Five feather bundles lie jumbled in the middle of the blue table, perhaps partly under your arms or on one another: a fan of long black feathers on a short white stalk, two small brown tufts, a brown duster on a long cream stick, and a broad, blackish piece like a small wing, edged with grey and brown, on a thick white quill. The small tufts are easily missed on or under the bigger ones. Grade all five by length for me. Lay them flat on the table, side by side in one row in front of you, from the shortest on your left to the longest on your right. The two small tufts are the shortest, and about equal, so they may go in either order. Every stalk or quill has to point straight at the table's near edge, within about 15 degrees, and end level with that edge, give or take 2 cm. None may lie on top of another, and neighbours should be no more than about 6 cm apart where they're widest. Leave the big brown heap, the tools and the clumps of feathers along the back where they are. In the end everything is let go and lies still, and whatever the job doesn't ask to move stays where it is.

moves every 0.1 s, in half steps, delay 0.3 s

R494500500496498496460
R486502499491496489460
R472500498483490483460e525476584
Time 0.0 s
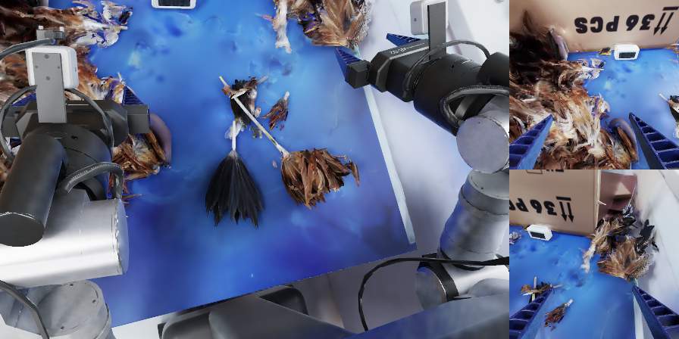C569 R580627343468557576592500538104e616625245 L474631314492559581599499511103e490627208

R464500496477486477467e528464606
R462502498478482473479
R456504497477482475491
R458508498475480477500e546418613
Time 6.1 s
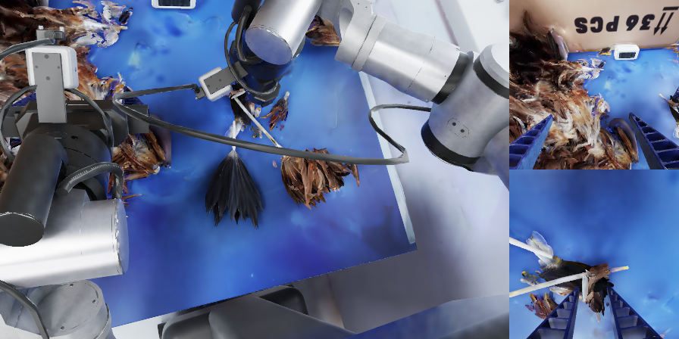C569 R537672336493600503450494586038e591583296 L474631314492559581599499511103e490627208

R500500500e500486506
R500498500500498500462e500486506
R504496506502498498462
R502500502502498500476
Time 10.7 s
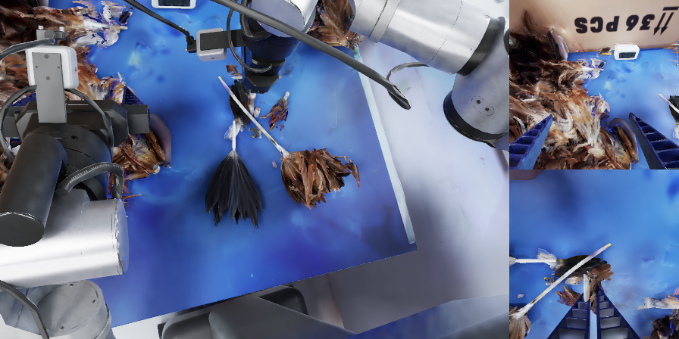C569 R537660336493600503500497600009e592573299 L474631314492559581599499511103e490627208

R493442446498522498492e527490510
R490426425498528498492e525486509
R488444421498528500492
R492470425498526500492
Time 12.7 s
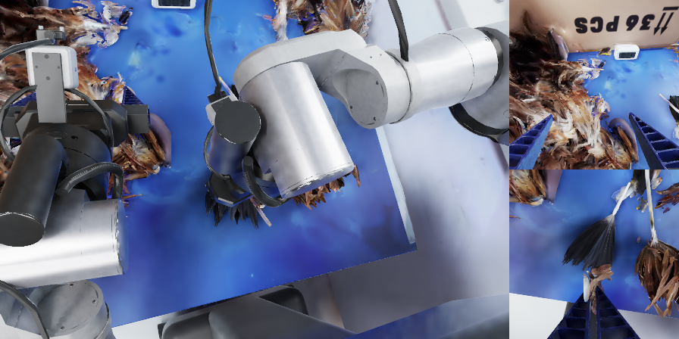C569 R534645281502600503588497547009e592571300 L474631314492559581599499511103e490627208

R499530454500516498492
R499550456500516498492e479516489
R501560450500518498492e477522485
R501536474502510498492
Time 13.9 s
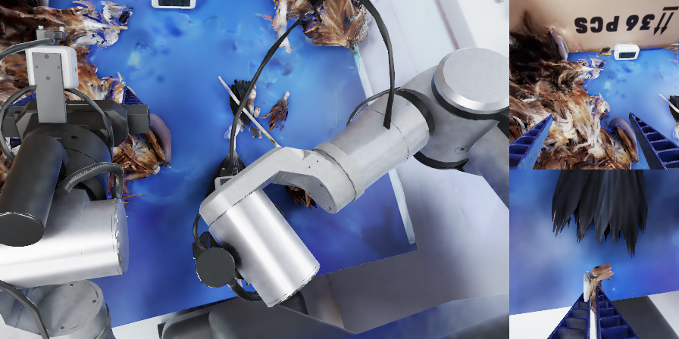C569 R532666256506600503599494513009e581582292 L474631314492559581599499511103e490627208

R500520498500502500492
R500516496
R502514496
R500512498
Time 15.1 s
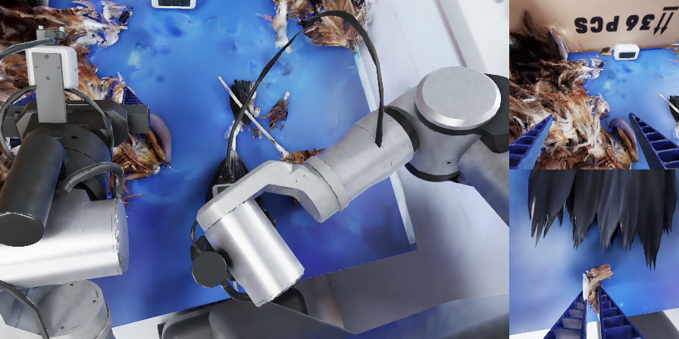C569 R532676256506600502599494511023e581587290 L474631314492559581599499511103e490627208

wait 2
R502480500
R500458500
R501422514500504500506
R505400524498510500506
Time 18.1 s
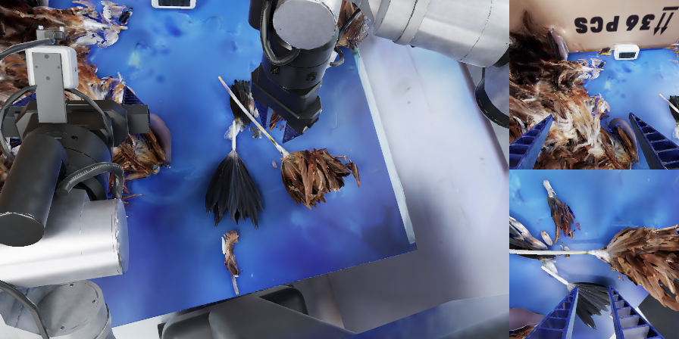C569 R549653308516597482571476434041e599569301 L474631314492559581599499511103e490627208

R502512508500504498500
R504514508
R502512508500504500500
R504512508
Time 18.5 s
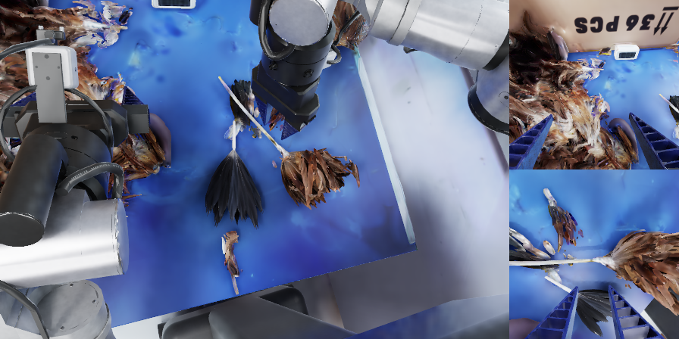C569 R550657311516597481568475431041e598571301 L474631314492559581599499511103e490627208

R502510508500502500500
R502510506500502498500
R502508506
R502504504504532492500
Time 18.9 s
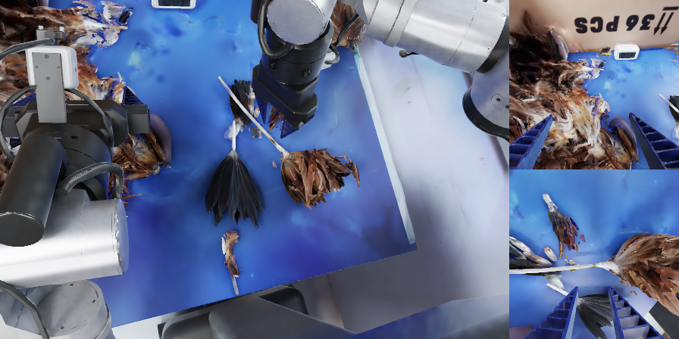C569 R551659312516597480566475429041e597572301 L474631314492559581599499511103e490627208

R502502502509562486500
R502500500513580485500
R502500500515588481500
R500500500515590481500
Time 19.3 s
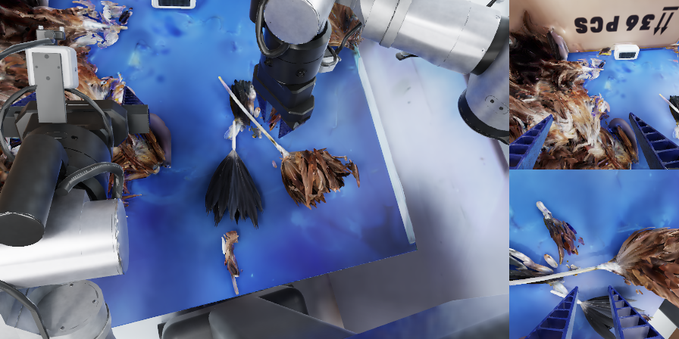C569 R551660313517596479552474419041e596573300 L474631314492559581599499511103e490627208

R500500500517590481500
R502498502517590481500
R500498500515590481500
R500498502515582483500e502512498
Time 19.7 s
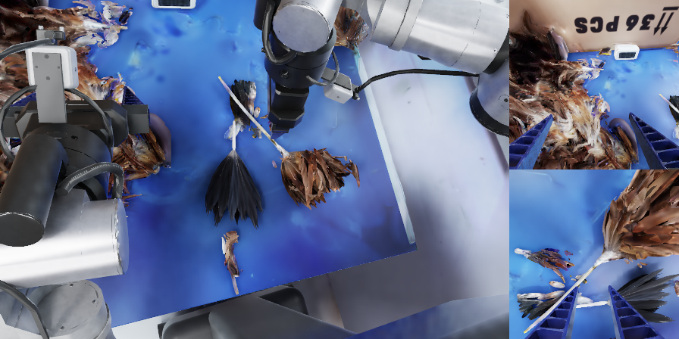C569 R551660313516596479486481403041e599572301 L474631314492559581599499511103e490627208

R500498504513572485500e500514496
R496500496504538492500
R498500500502508498500
hold
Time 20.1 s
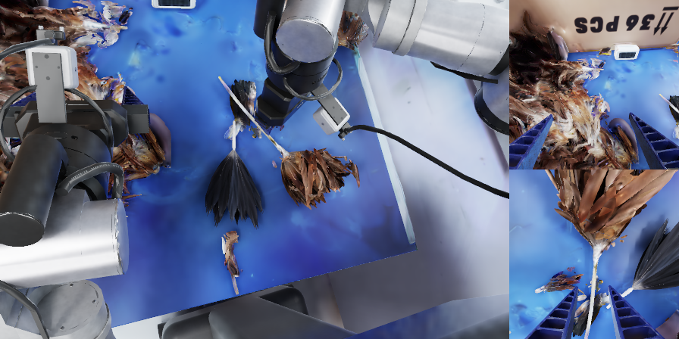C569 R552660314517597480433496426041e601572301 L474631314492559581599499511103e490627208

hold
hold
hold
R502510498
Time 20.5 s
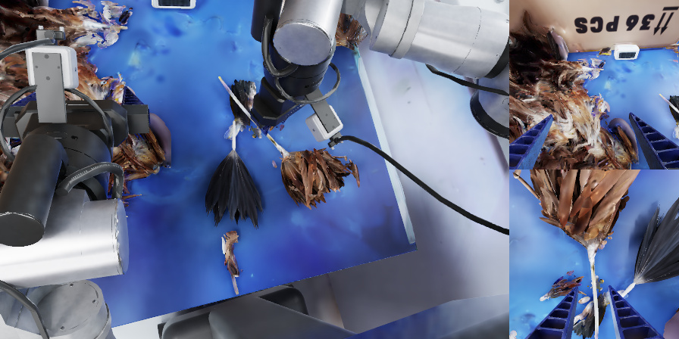C569 R551660313516596479422500438041e601574301 L474631314492559581599499511103e490627208

R504520496
R509538490
R509552486
R509548486
R507538490
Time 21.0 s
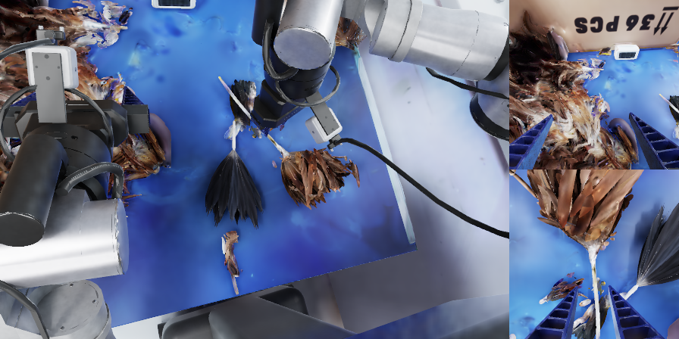C569 R552663313516597480422500438041e601575300 L474631314492559581599499511103e490627208

R504524494
R502516494
R500508498500500500460
R500504498500500500460
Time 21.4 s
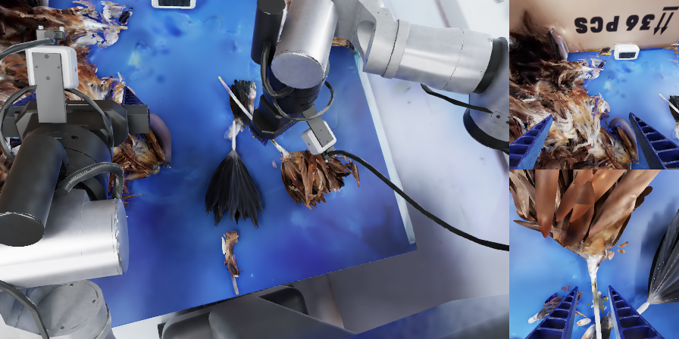C569 R553671311516597480421500438041e602579299 L474631314492559581599499511103e490627208

R500500500500500500472
R498500500500500500492
R498500500500500500495
R500500500500500500495
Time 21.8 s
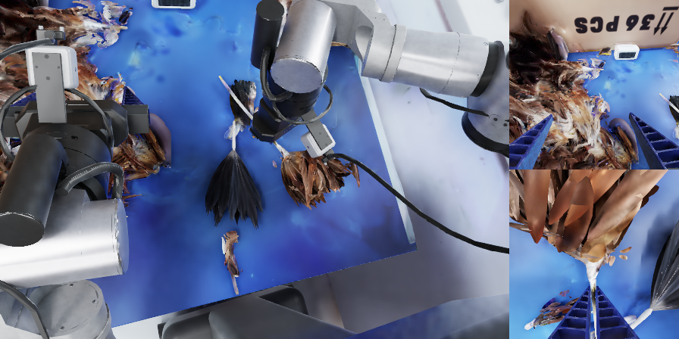C569 R554673310516597480421500438007e602580299 L474631314492559581599499511103e490627208

R500500500500500500495
R500472500
R500444500
R498430502
R496430500e516476507
R498458500e510490503
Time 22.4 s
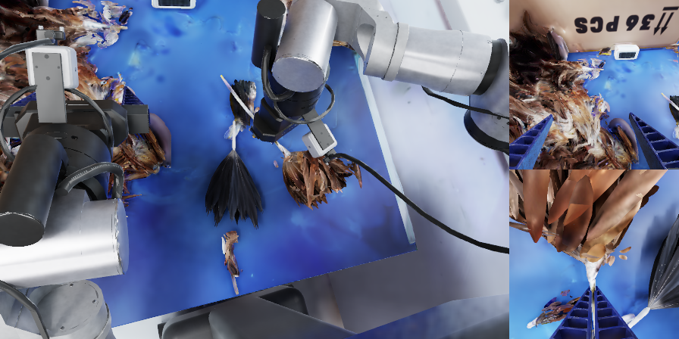C569 R554670310517596479421500438006e602579300 L474631314492559581599499511103e490627208

R496486502
hold
hold
hold
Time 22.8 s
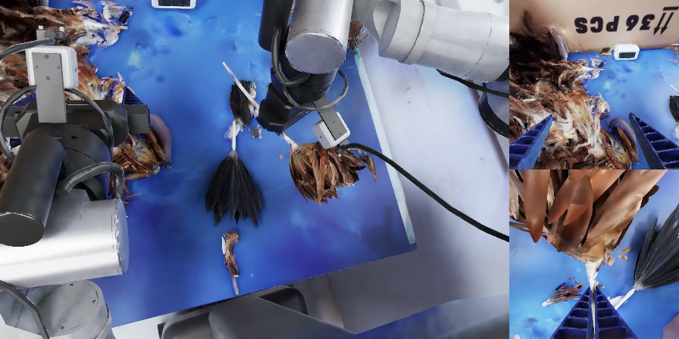C569 R553659310516597480422500438006e605574301 L474631314492559581599499511103e490627208

hold
R502498498500492500495
R504498496500486502495
R506496492500474502495
R510496493502466500495
R511494489502462498495
R511494491500462498495
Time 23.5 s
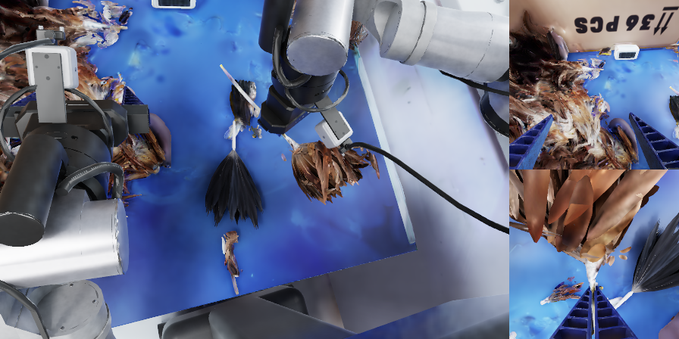C569 R554659310517597480425500434006e605574301 L474631314492559581599499511103e490627208

R511494491500462500495
R513494491500462500495
R515496491500462500495
R515498491500462500495
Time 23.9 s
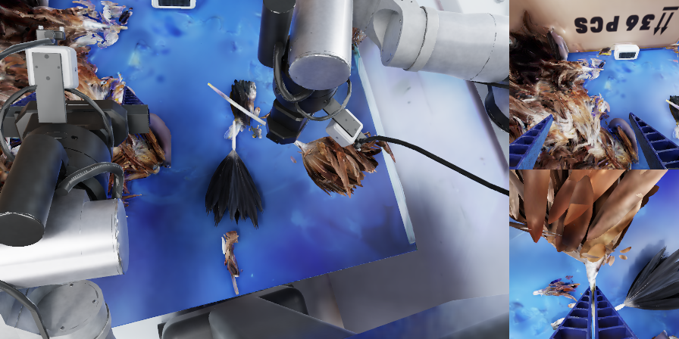C569 R556658308522597486447500415006e606573301 L474631314492559581599499511103e490627208

R517500491500462500495
R517500491500460500495
R517500491500460498495
R517500491500462498495
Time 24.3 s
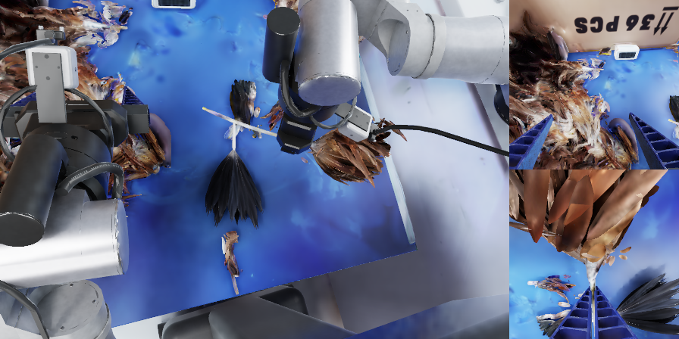C569 R559658306525597493472500404006e608572302 L474631314492559581599499511103e490627208

R519500491500462500495
R522500493500462500495
R523500491500462500495
R523500491500462500495
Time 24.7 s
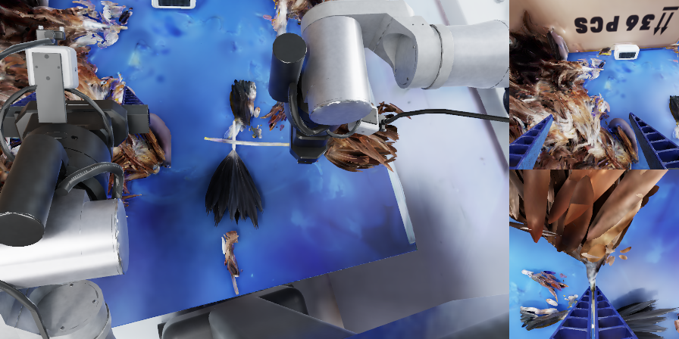C569 R562658304526596500501500400006e610571302 L474631314492559581599499511103e490627208

R523500489500462500495
R525500489500462500495
R527500492500462500495
R529500492500462500495
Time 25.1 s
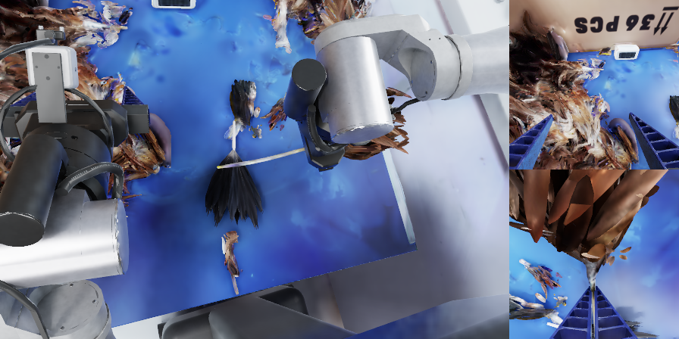C569 R566658303526596506525500403006e614569302 L474631314492559581599499511103e490627208

R529502490500462500495
R531502490500462500495
R531502490500462500495
R531500490500462500495
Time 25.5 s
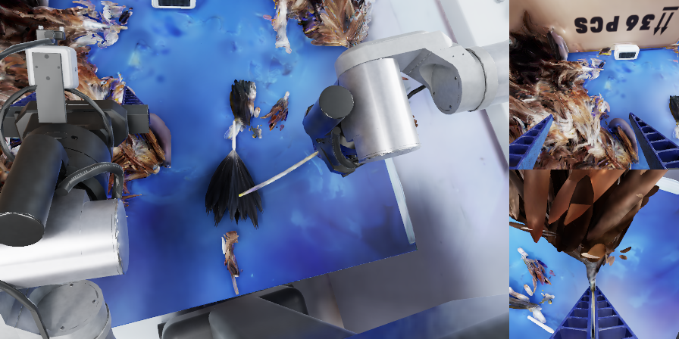C569 R572657302522596515553501415006e621567301 L474631314492559581599499511103e490627208

R533500490498462500495
R535502492498462500495
R537502492500462500495e547496483
R537502490500462500495e549496481
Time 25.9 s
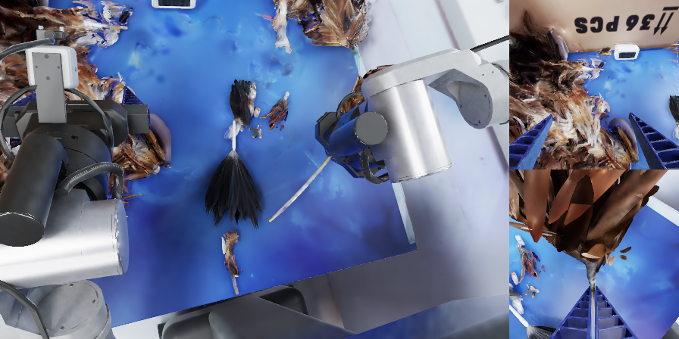C569 R578657301517596521575501434006e628564300 L474631314492559581599499511103e490627208

R537500488498462500495
R537500490500462498495
R539504492500464498495
R541508490498462500495
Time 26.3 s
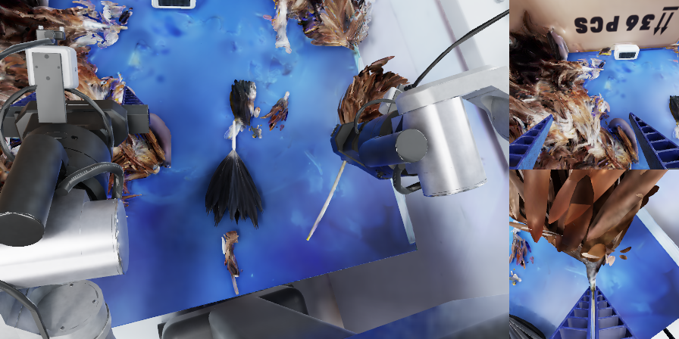C569 R585657300511596525590501457006e638562297 L474631314492559581599499511103e490627208

R545512493498462500495
R545514491498464500495
R545516491500464500495
R547516491500464500495e551490455
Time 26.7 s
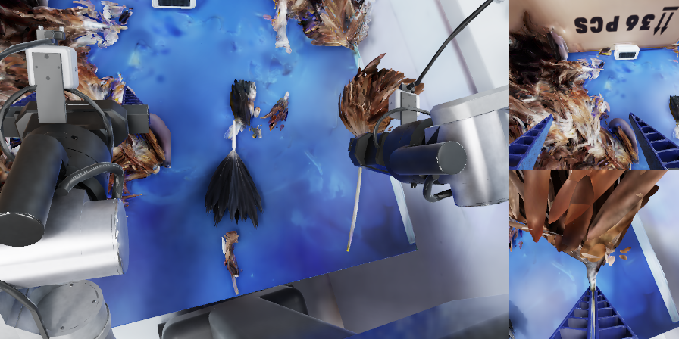C569 R593658300504596527599500485006e647558291 L474631314492559581599499511103e490627208

R543526488498468500495
R532532494500474500495
R520524495500486500495
R510522495
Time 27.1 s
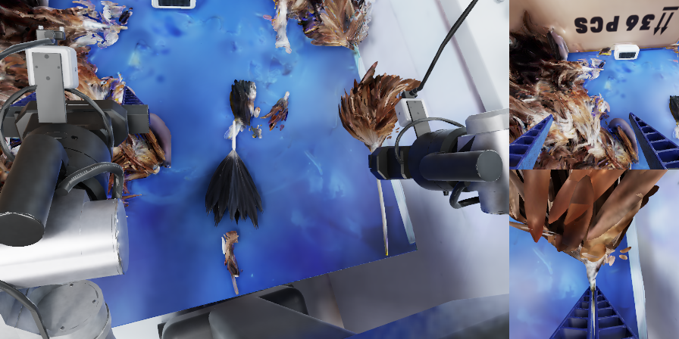C569 R602661298496596527599500512006e657555284 L474631314492559581599499511103e490627208

R504524498
R502526496
R502522498
R500518498500498500495
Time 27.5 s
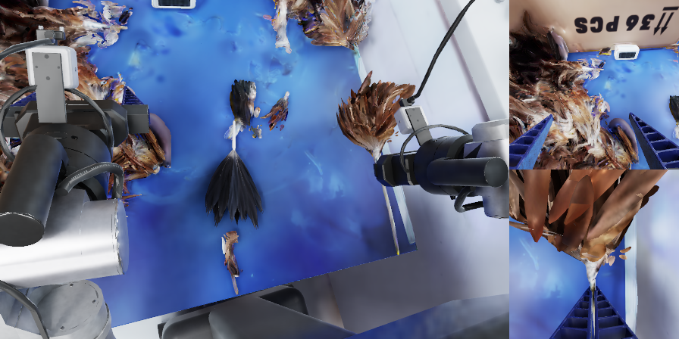C569 R605666298494596527598501521006e660556281 L474631314492559581599499511103e490627208

R500516498
R500512496
R500510496
R500512498
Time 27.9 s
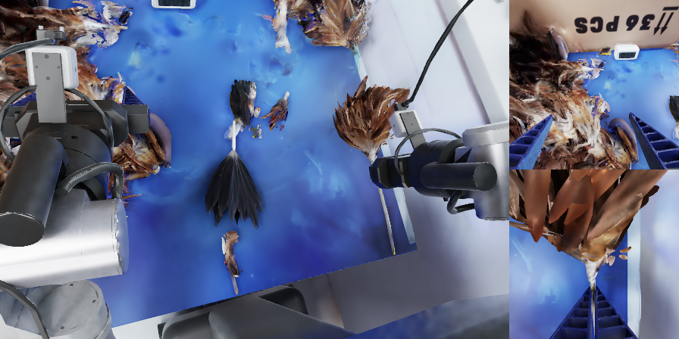C569 R605670298494596528598500522006e659559282 L474631314492559581599499511103e490627208

R500512498
R500508498498500500528
R500504498498500500528
R500502498500500500521e504508494
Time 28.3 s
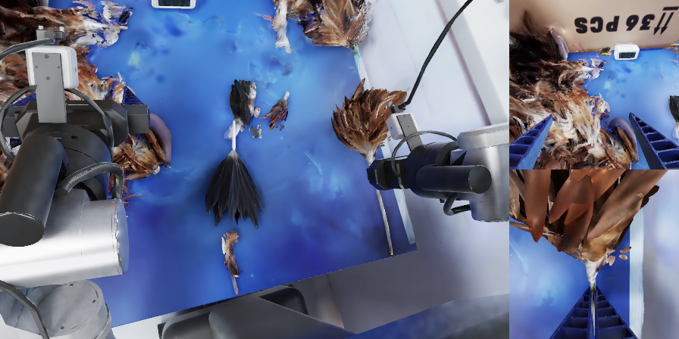C569 R605672298494596528598500522006e659560282 L474631314492559581599499511103e490627208

R498500498500500500505e504508494
hold
hold
hold
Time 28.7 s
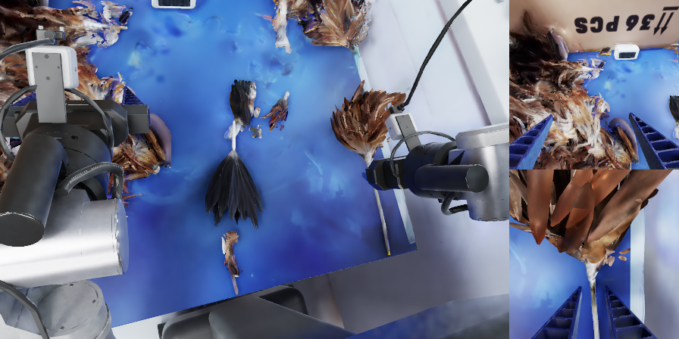C569 R605673298494596527598500522032e659561282 L474631314492559581599499511103e490627208

hold
hold
hold
hold
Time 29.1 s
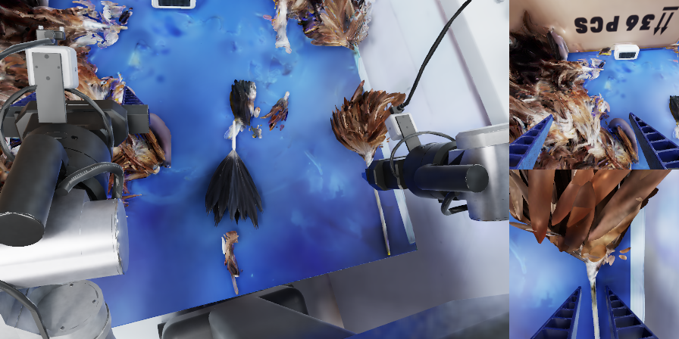C569 R605673298494596527598500522033e659561282 L474631314492559581599499511103e490627208

R500482500
R500464500
R488440505
R476426503498502500500
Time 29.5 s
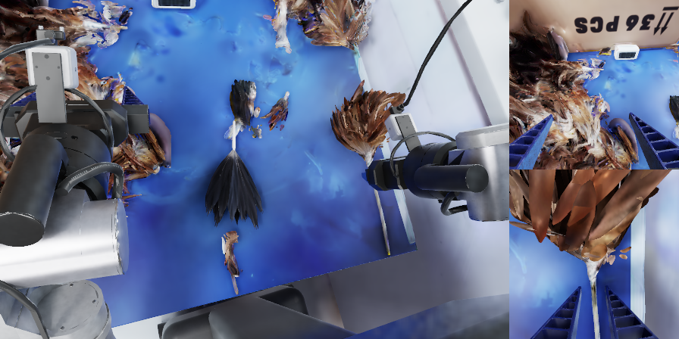C569 R605673297494596527598500522033e659561281 L474631314492559581599499511103e490627208

R450448503496504502540
R432476506496504502540
R434492502496504502533
R436496504496504500514
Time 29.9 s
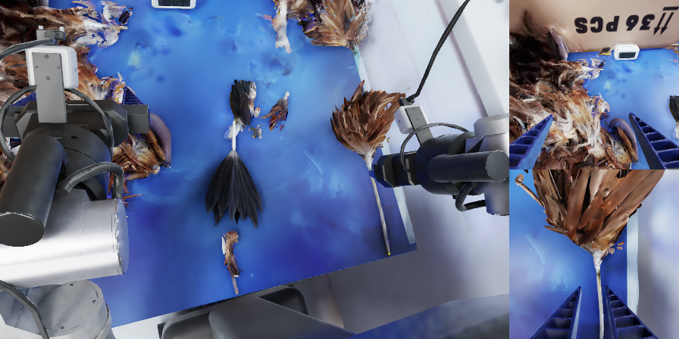C569 R602662297495597525598500520039e658556282 L474631314492559581599499511103e490627208

R432500502494506500505
R426498504494506500500e442540535
R428498504494506500500e442542531
R426500500492508502500
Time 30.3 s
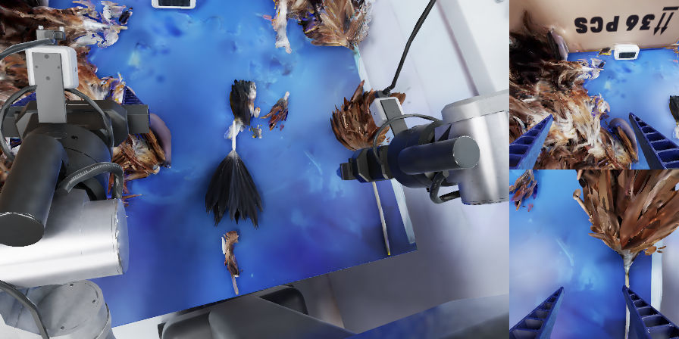C569 R591660296495598521598501517078e650559289 L474631314492559581599499511103e490627208

R428502502492508500500
R428500504494506500500
R426500504494508500500
R428500504494508500500
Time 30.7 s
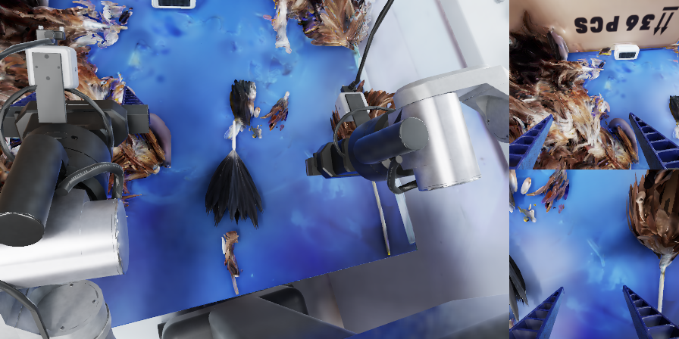C569 R574660295496599514599502513078e636567297 L474631314492559581599499511103e490627208

R428500504494508500500
R428500502494508498500e432528504
R428500502494508498500e432530500
R432500500492506500500
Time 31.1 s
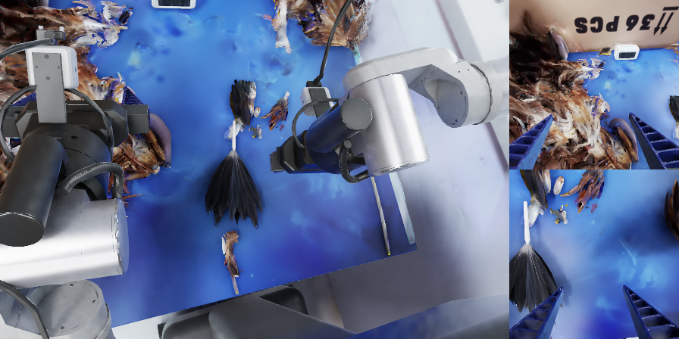C569 R559661294497600509600502508078e622571300 L474631314492559581599499511103e490627208

R444500503494506500500
R454500505498506500500
R464500502498504500500
R470500502498504500500
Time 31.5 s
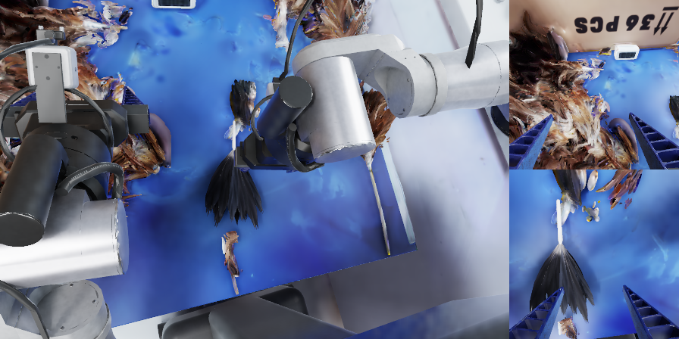C569 R545661294499600504600501504078e609576301 L474631314492559581599499511103e490627208

R480498503
R484498503498502500500
R486500503
R486500503
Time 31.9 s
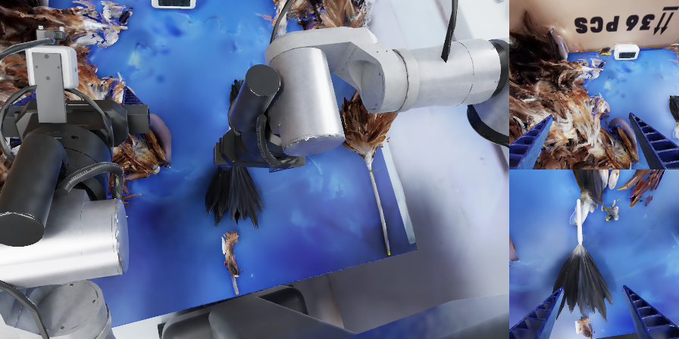C569 R538661294499600502600501501078e601577300 L474631314492559581599499511103e490627208

R486498501500502498500
R486498501
R486500503498502500500
R490500503
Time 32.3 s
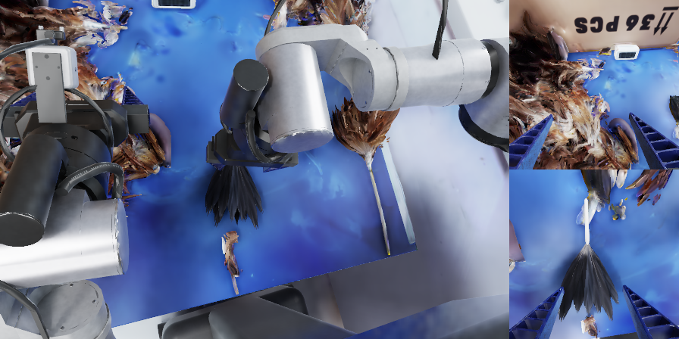C569 R536661294500600501600500500078e599577300 L474631314492559581599499511103e490627208

R494498504
R496498502
hold
hold
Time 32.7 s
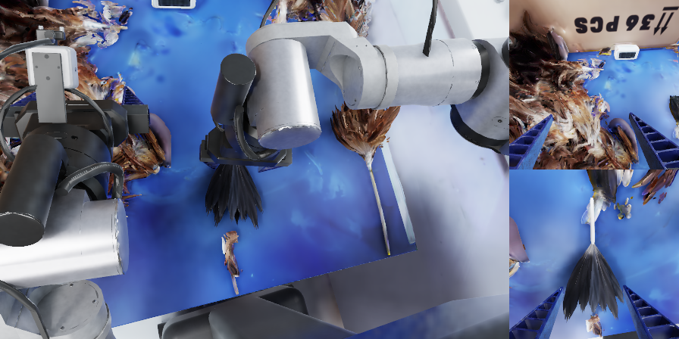C569 R533661294500600500600500500078e596577299 L474631314492559581599499511103e490627208

R498510502
R498520502
R500542502
R502556504
R502552502
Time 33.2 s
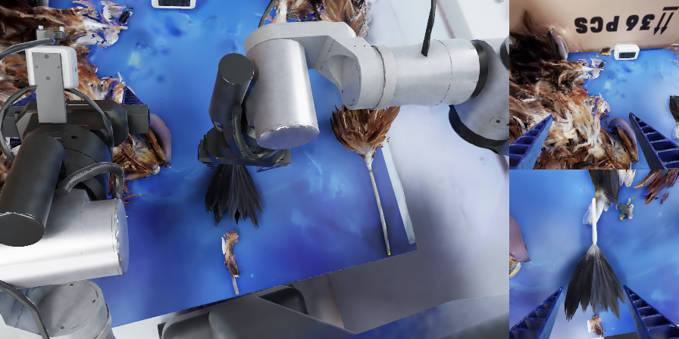C569 R533661294500600500600500500078e596577299 L474631314492559581599499511103e490627208

R502542502
R500526502
R502518502
R500508502502500500460
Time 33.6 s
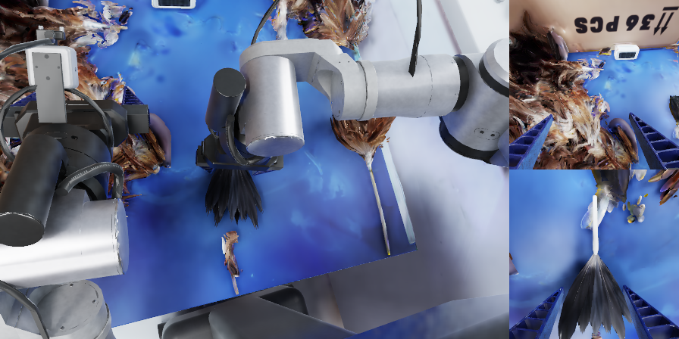C569 R533671294500600500600500500078e594582297 L474631314492559581599499511103e490627208

R502504500502500500460
R500502500500500500460
R500502502500502500460
R502502502500502500460
